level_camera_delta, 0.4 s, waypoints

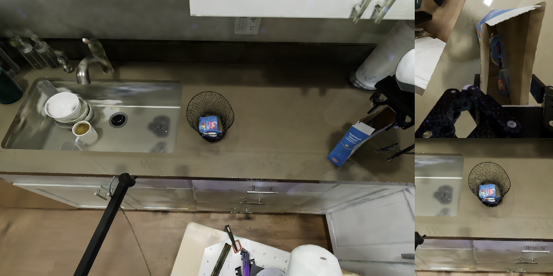R 550 595 382, 0 100 -3, -46 2 89, 69. Camera 813, 0 88 47, 100 0 0

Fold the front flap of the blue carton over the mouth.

R531503458522501515501
